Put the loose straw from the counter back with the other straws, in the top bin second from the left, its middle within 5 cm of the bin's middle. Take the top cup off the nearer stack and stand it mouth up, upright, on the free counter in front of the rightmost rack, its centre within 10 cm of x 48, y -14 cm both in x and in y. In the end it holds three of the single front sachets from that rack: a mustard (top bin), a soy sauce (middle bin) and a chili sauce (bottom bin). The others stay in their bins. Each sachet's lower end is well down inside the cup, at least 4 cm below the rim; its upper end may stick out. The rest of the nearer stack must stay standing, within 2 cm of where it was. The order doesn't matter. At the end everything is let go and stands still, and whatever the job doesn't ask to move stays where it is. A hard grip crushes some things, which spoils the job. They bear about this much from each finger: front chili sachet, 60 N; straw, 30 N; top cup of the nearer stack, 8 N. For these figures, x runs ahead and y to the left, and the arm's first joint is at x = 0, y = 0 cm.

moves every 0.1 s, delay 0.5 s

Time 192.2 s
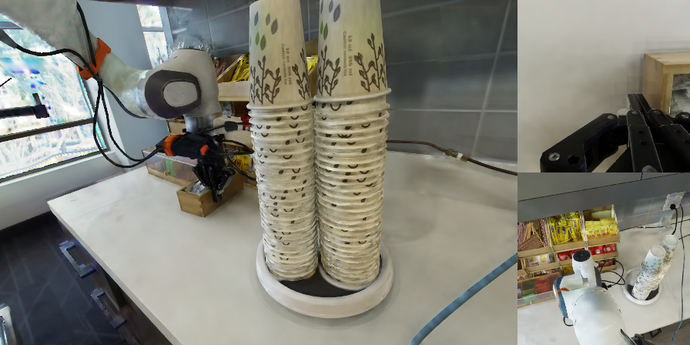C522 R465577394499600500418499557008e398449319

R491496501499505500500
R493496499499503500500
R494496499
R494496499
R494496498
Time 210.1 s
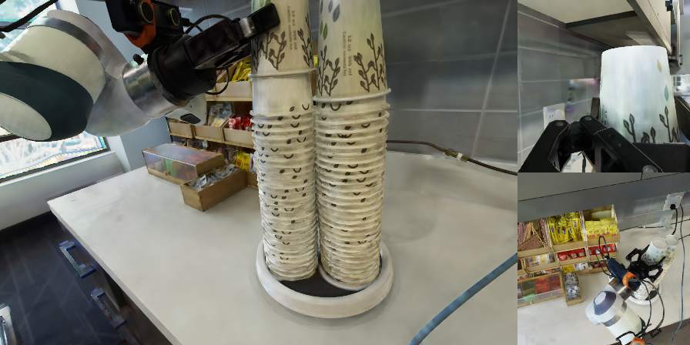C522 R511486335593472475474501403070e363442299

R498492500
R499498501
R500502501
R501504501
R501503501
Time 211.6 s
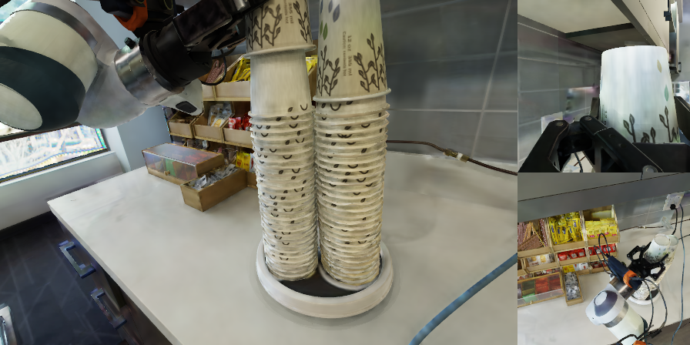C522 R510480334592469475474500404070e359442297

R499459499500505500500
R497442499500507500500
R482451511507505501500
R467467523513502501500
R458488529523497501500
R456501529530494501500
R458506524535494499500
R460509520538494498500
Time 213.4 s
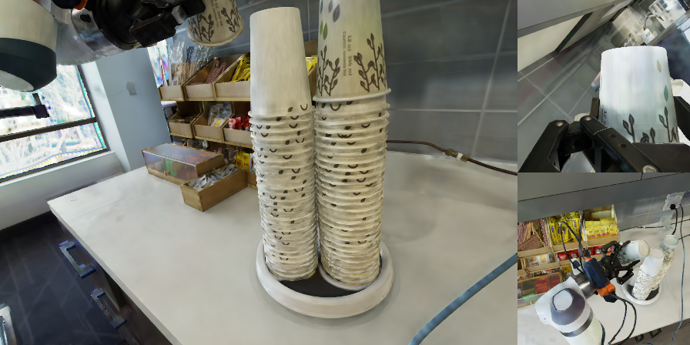C522 R487472351593493464479571433070e348445290

R487540501539506492500
R486540500539506493500
R486540501540506493500
R486540502540506493500
R487540502540505493500
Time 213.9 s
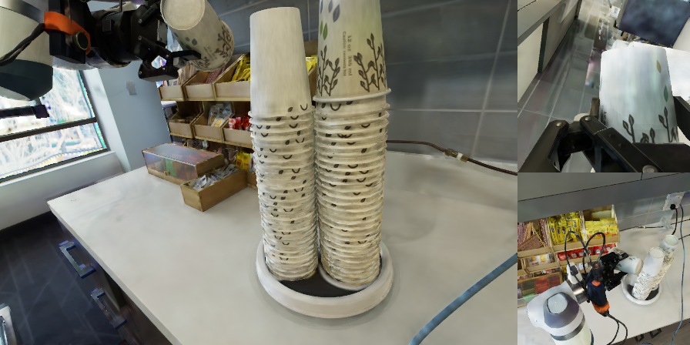C522 R481486352591507460485597482070e349445290

R487541502540505493500
R487541502540505493500
R486540501540505494500
R486540500540505494500
R486540499540505494500
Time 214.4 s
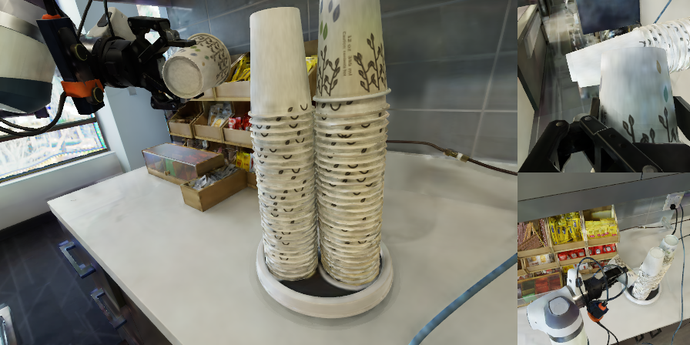C522 R478499352590518460493596527070e351444290

R486542497540505493500
R487544496539506493500
R490545495536505493500
R493545495532505493500
R496553495528505494500
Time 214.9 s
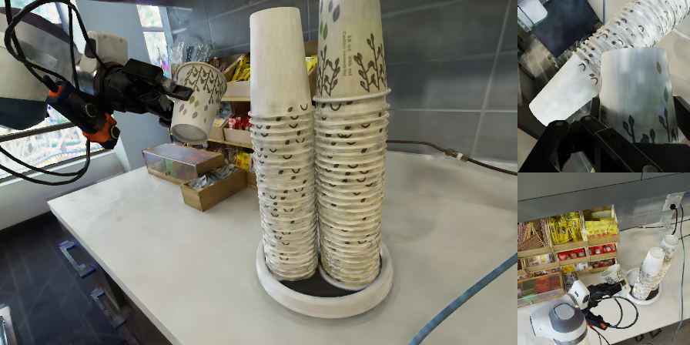C522 R475515354590529466503572570070e351444290

R499562495525506495500
R502571496521506496500
R504577497519506497500
R505571498515506498500
R506564499512505498500
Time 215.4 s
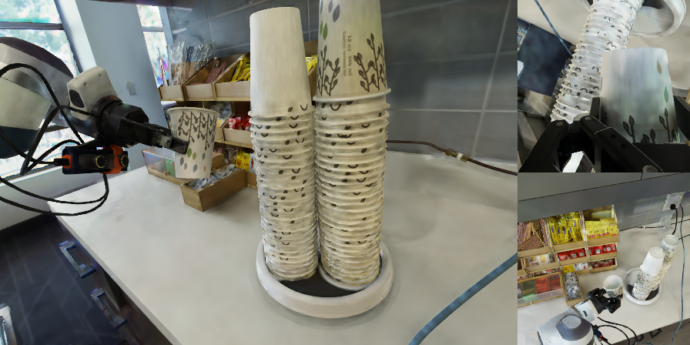C522 R471531354590535476513533594070e351444291

R505549502509504499500
R506536504508503499500
R506521505505503499500
R505510504503502499500
R504504503
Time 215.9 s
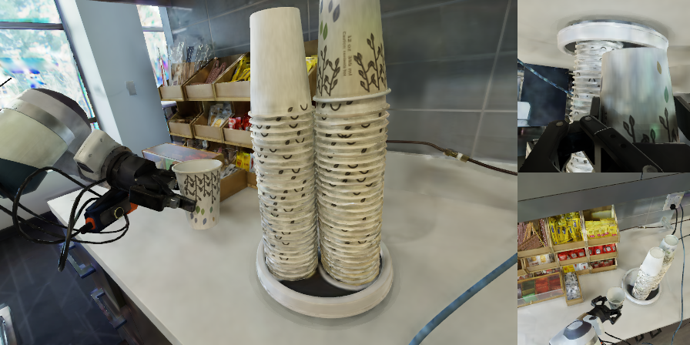C522 R470557351591535479520507598070e367442302

R503500502
R503499500
R503499500
R502499500
hold
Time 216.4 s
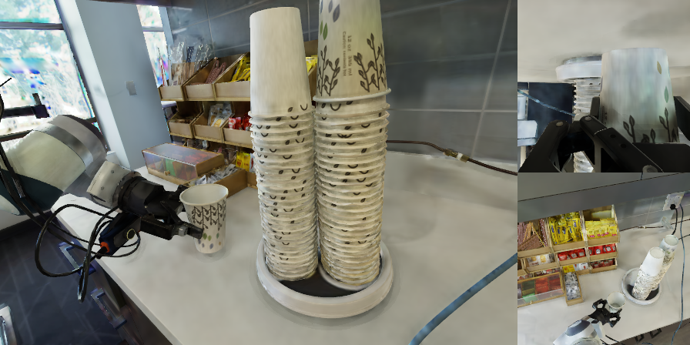C522 R471567352590537478523502597070e379443308

hold
hold
hold
R500505500
R500509500
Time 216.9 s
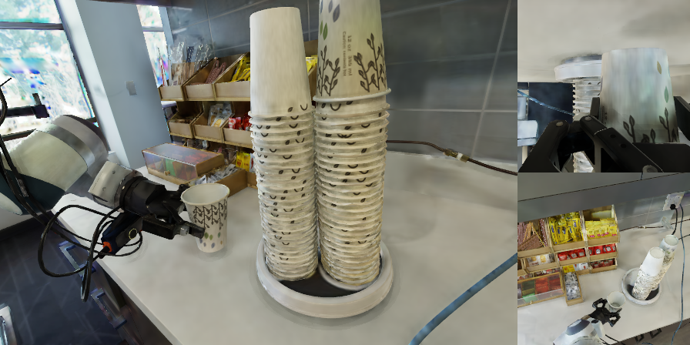C522 R472566352591536478523501597070e380443309

R500511500
R500511500
R500510500
R500510500
R501509500
R500509500
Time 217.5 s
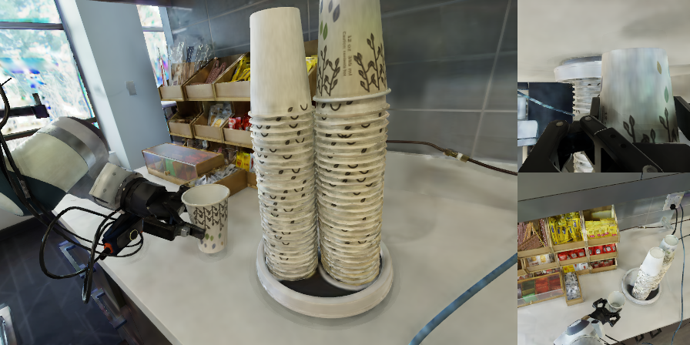C522 R472568352591536478523500597070e381443309

R500507500
R500504500
hold
hold
R500501500500500500516
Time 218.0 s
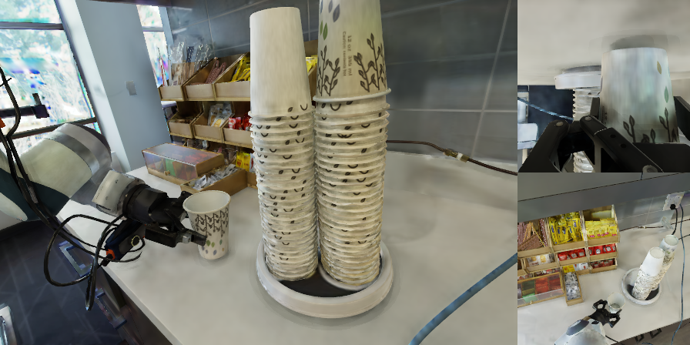C522 R472571352591536478523500597070e385444311

R500501499500500500516
R500501499500500500513
hold
hold
hold
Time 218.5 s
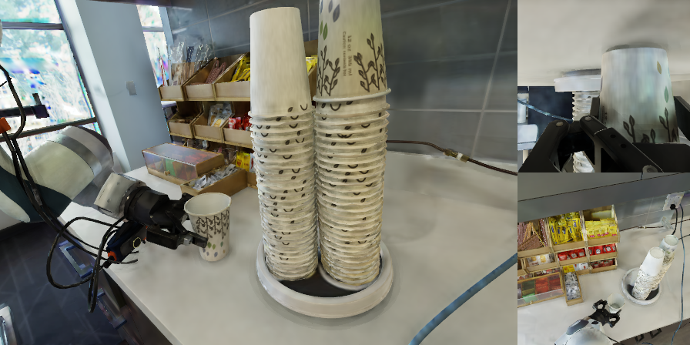C522 R472572352591536478523500597071e387444312

hold
hold
hold
hold
hold
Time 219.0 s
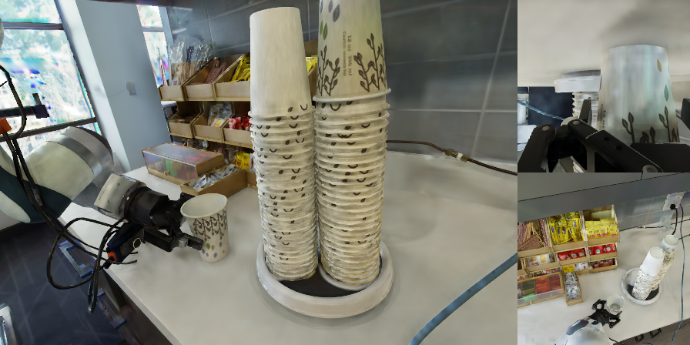C522 R472572352591536478523500597085e387444312

R491496502
R482493504
R470486507
R459478509499500501500
R454472508498499501500
R459453506494496506500
R466438503491493511500
R477430500491493512460
R485428498493492511460
R488443497496493508460
R490460496498494507461
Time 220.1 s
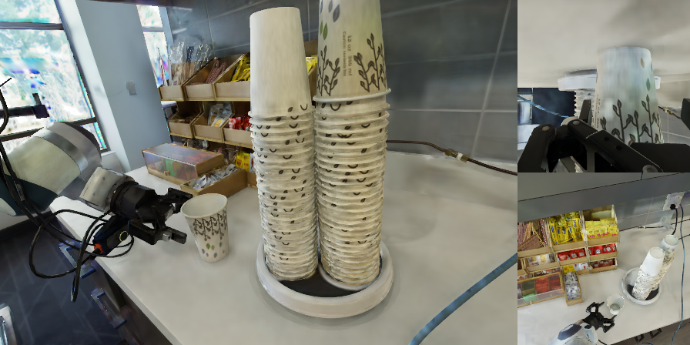C522 R461568356589539477524502597085e376443308

R490480496499495505470
R491492497499497504480
R492499499500497504489
R492502501500498504500
R493502501500498503500
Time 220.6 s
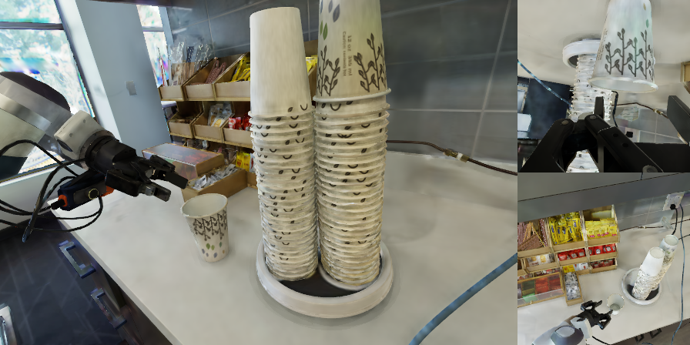C522 R457546357585547478518514597055e353444292

R492501502501498503500
R494500501
R496498500
R498498499
hold
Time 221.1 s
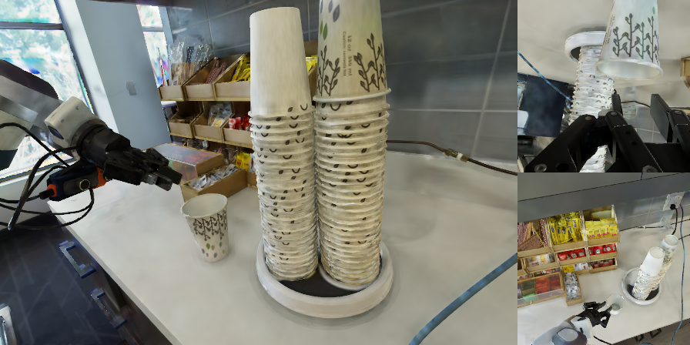C522 R456545356585548478516515597034e348445287

hold
hold
hold
hold
hold
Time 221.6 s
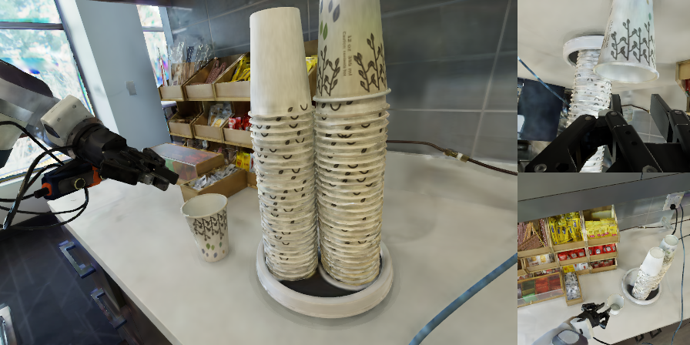C522 R454544356584550480514515598034e347446285

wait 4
Re502499503
R501501500501502501500e502499504
R502500500503504501500e500499505
R502499499505507502500e499500506
R504497498507510503500e497500508
R505495498509512503500e494501510
R506494498510514504500e492502513
R506493499512515504500e490503515
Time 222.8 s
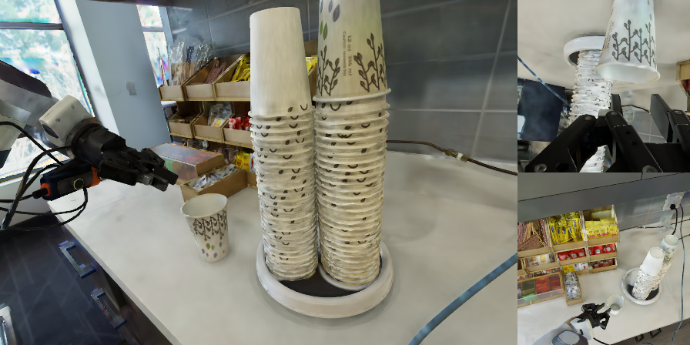C522 R454545356584551480515514598034e346446285

R505492501514517504500e488503516
R505491502515518504500e486504517
R505490504517519504500e485505518
R506488506519520504500e484506520
R507487508520521504500e484506521
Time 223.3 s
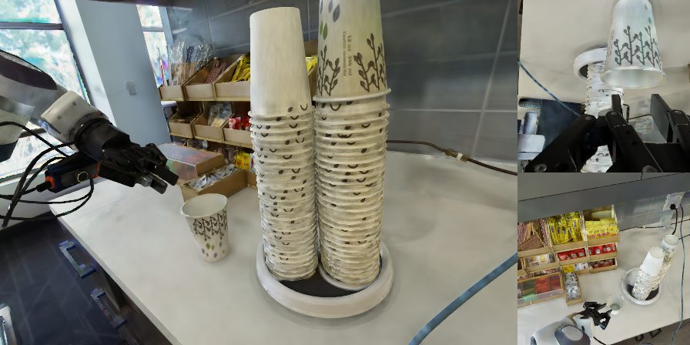C522 R455545354576559474530504595034e345446287

R508486510521522504500e484507523
R509485513522523504500e484507526
R510485516523523504500e485508528
R511483520525523504500e486508529
R513482523525523503500e488509531
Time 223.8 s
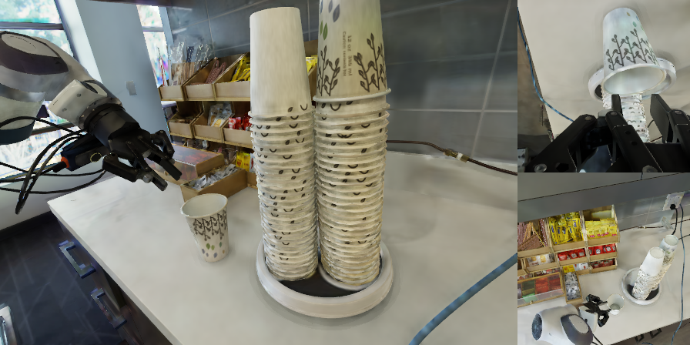C522 R455543356563572472554486583034e342447293

R516480525526523503500e489509532
R518479527526523502500e491510534
R521478528527523502500e493510535
R523477530527523502500e495511536
R526476530527522502500e497511537
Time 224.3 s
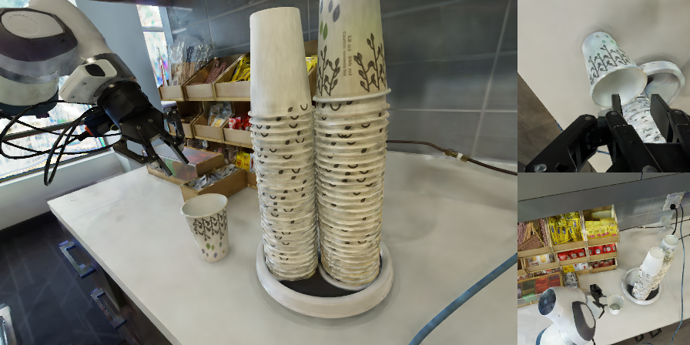C522 R458539363549585481577468555034e339449301

R528475531527522501500e499511538
R531474530527521501500e501512538
R532474530527521500500e503512538
R534474529527520500500e505512538
R535475527526519500500e507513537
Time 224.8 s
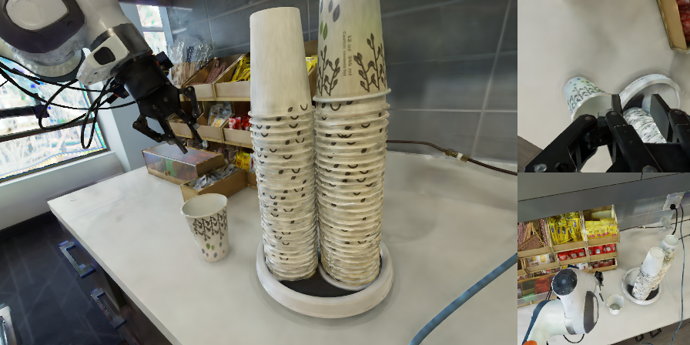C522 R466531374541591503590459515034e337451312

R536475525526518500500e509513537
R537476522525517500500e511513536
R538477520524517500500e513513534
R538478518522516500500e514513533
R537479517521515499500e515512531
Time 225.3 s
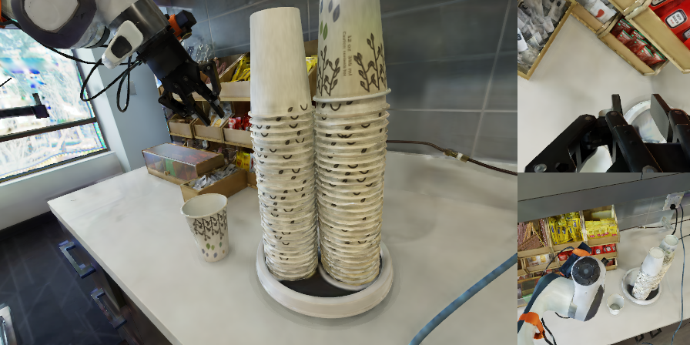C522 R478520385544586527589462475034e339454323

R536481515520514499500e515512530
R534483512519513499500e515512528
R533486510518512500500e515512526
R531488508516511500500e515512524
R529490507515510500500e514511522
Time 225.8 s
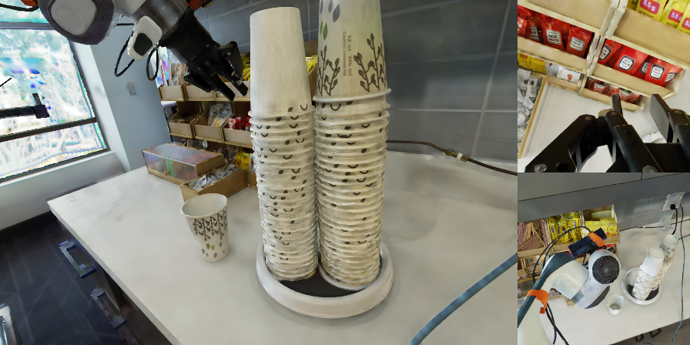C522 R492510391552573545581476446034e344457333

R525492506513509500500e513511520
R522494506511508500500e511510518
R518497505508507500500e510509516
R515499505506505500500e508508514
R511502505504504500500e506508512
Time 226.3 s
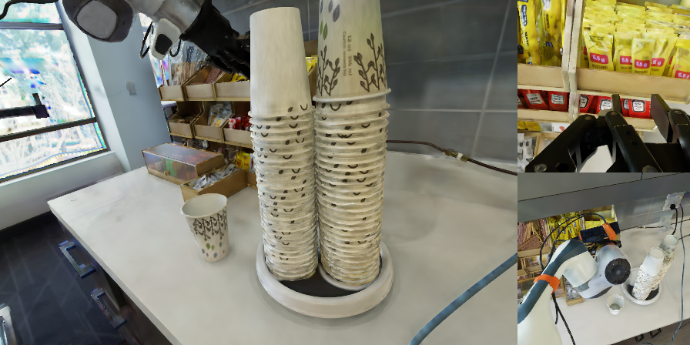C522 R502503393559561553572490432034e349459339

R507503505502503500500e504507510
R505505505
R504505505
R503505504
R503505504
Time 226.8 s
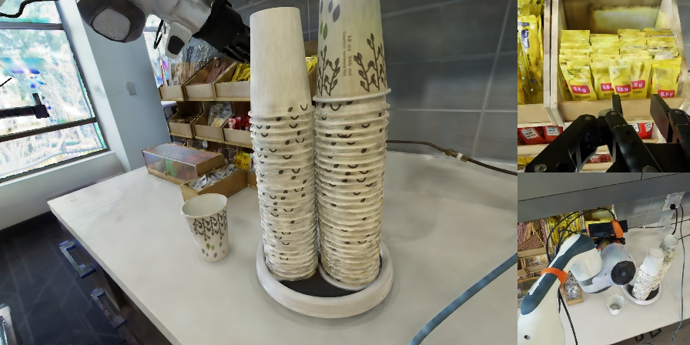C522 R509500393563553556567499426034e352461343

R503505503
R502503502
R501501501
hold
hold
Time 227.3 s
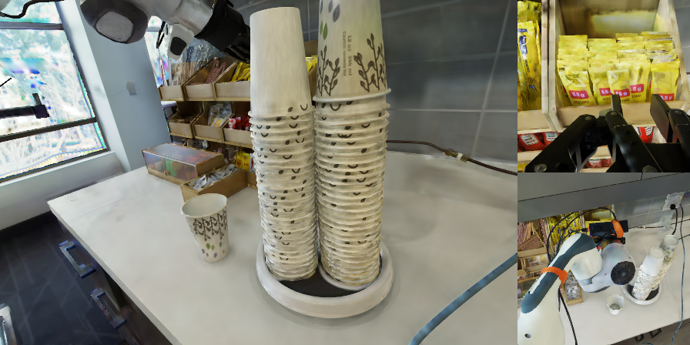C522 R509500394564552556566500425034e353462344

hold
hold
hold
R501501503500498497500
R503502506500497493500
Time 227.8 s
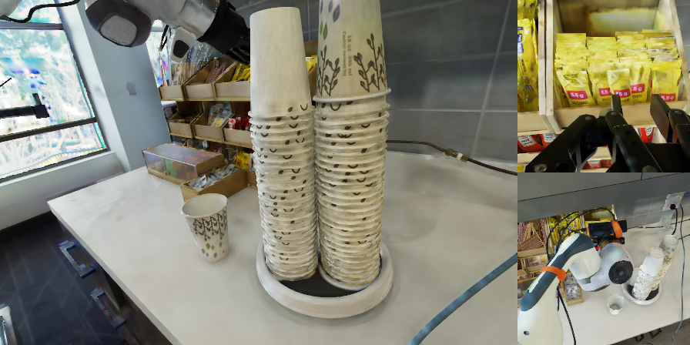C522 R510501395565553555565499424034e353463346

R504503509500495489500
R506504510499494487500
R506504510499494486500
R507503510499494485500
R507503509498495487500
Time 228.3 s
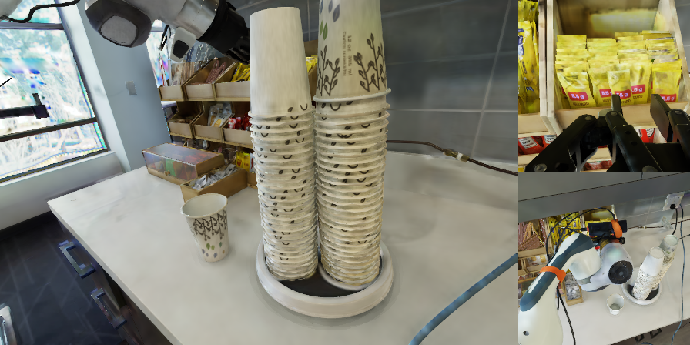C522 R510500395565551556565499424034e353463346

R506502508498496488500
R506502507498497492500
R505502507498498495500
R505502506498498497500
R505502506498498497500
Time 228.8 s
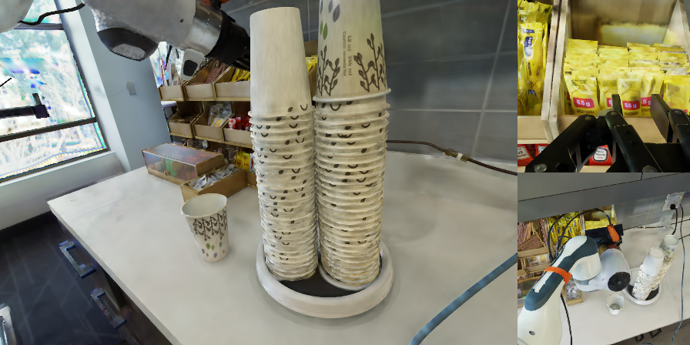C522 R512502399569540561569491428034e354465348

R504501505499498498500
R504500505499498498500
R503500505499498498500
R503499504499498498500
R502499504499498498500
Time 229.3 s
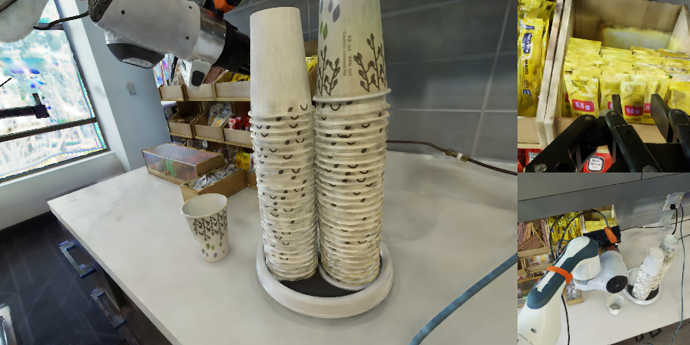C522 R514503401570537561569486429034e355467351

R502499504499498498500
R502499504
R502499504
R502499503499498498483
R502499503499498498483
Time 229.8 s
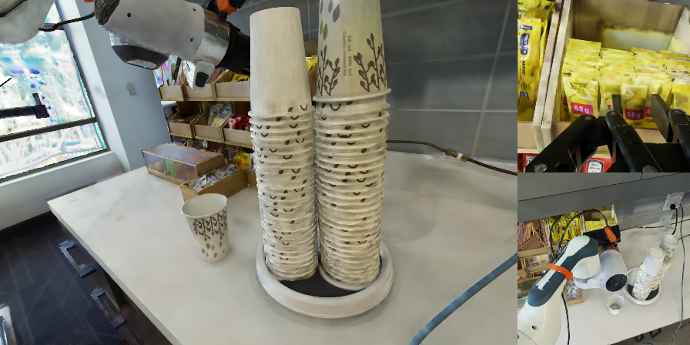C522 R515504402570536561569486429034e356468352

R501500503499498498486
R501500503499498498492
R501500503499498499493
R500500502499499500493
R500500501499499500494
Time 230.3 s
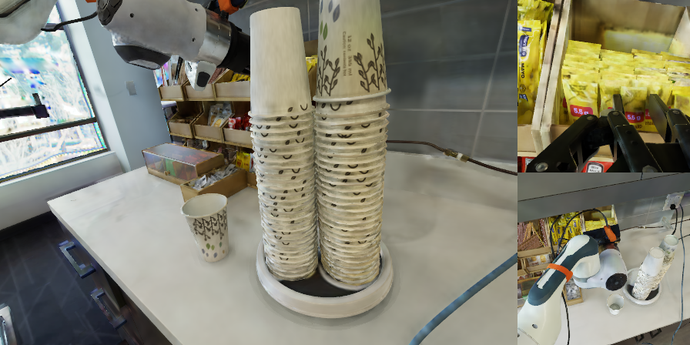C522 R516503403570536561569486429028e357468352

hold
hold
hold
hold
hold
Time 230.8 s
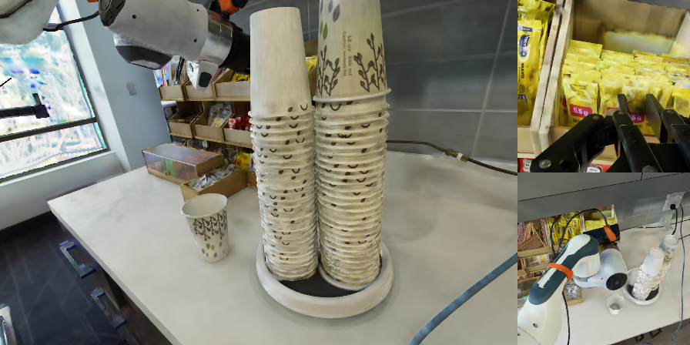C522 R516503403570536562570484430023e357468352

hold
R500494500
R500488500
R501478501503501500490
R501469501506502499490
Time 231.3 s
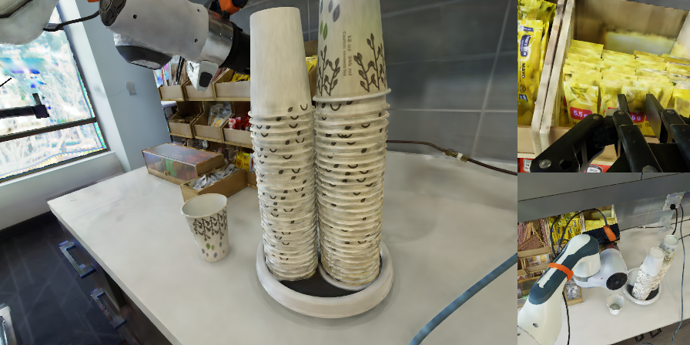C522 R516503403570536562570484430023e357468352

R501460500509503498490
R501455500511504497490
R495459495510504498490
R490466490509504498490
R482479482506503502490
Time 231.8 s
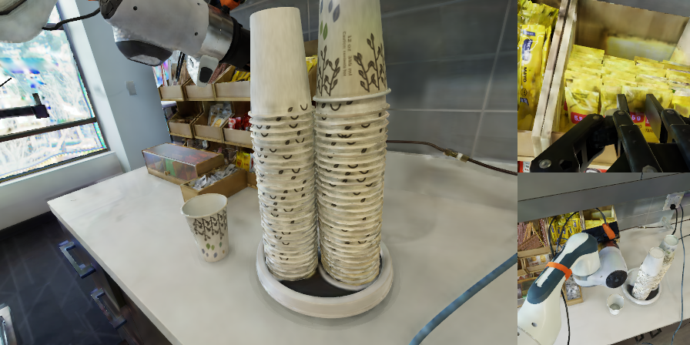C522 R516499404570535562570483431023e357468352

R477489477504503504490
R478498478503502505490
R478504478502502507490
R480507480502502508490
R482507480502501508490
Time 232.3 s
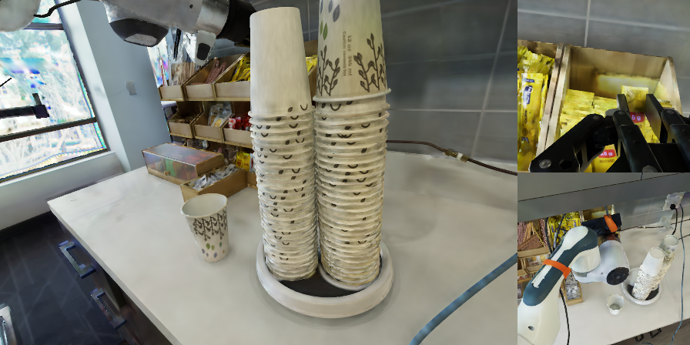C522 R517487404572528563568485429023e356467351

R483506482502501507490
R485506485502500507490
R487506488503500506490
R488506490503500506490
R488506490503500506490
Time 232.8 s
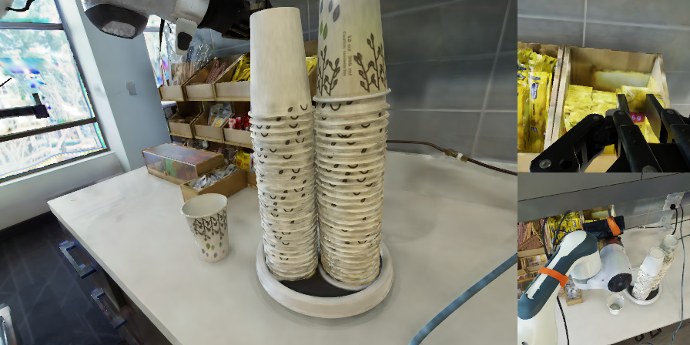C522 R511484398572530562567488427023e350465347

R487506489502500506490
R488505490502500505490
R490505492502500504490
R491505495503499504490
R493505496503499504490
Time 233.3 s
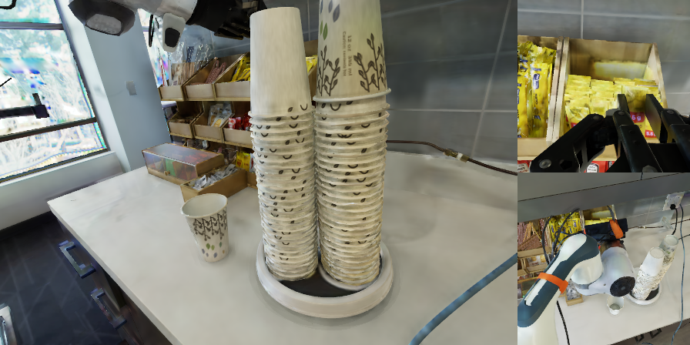C522 R508485394572534561567490427023e347464344

R493504496503500504490
R494503496503500503490
R495503497502500502490
R496502498
R499501499
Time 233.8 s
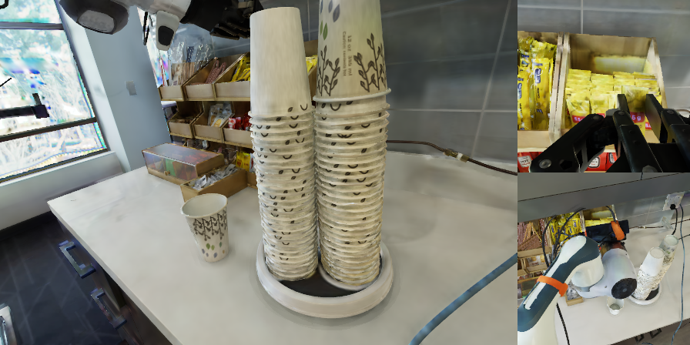C522 R507485392571535561567491427023e346463342

hold
hold
hold
hold
hold
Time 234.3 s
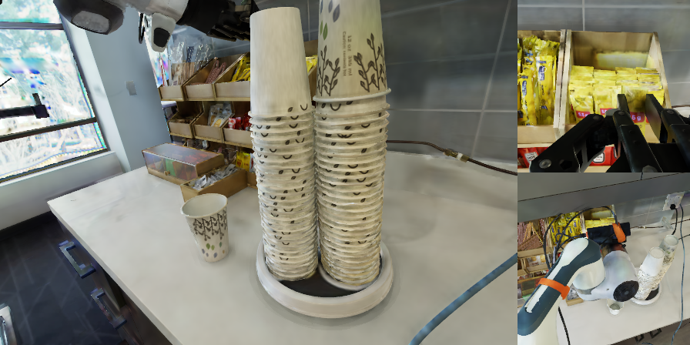C522 R505486391570536562568495427023e345462341

R498507496499500501490
R494515492498500502490
R489527487496499504490
R484536483495499506490
R482537483496499506490
R480539482496498507490
R479540482496498507490
R478542480495498507490
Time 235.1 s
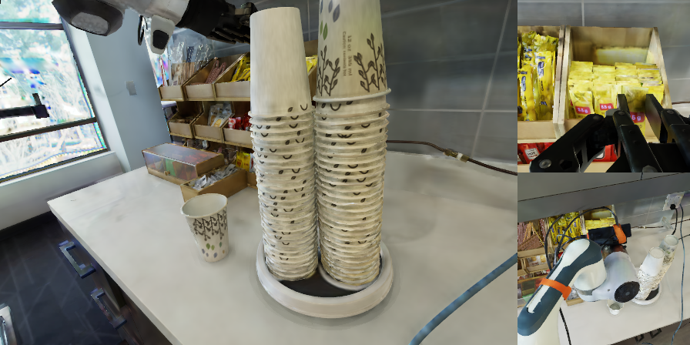C522 R505489390569537562568495427023e344462340

R483530485497498505490
R483530485496498505490
R482531484496498505490
R480537481495498506490
R483528485496498505490
